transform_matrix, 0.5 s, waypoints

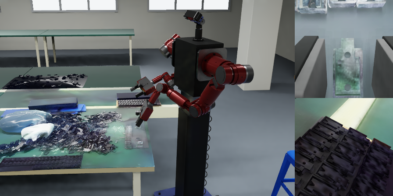R 280 -428 94, 91 2 -41, 14 -95 28, 78. L 391 -15 34, 48 -15 -87, -31 -95 0, 24. Camera 953 1674 855, -33 -88 -34, -94 35 0
right matrix: 0.381 0.143 0.913 0.280 0.313 -0.949 0.018 -0.428 0.870 0.279 -0.406 0.094; gripper: 0.078
left matrix: 0.822 -0.312 0.477 0.391 -0.271 -0.950 -0.154 -0.015 0.501 -0.003 -0.865 0.034; gripper: 0.024

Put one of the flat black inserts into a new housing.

left matrix: 0.816 -0.329 0.474 0.392 -0.290 -0.944 -0.157 -0.013 0.499 -0.010 -0.866 0.040
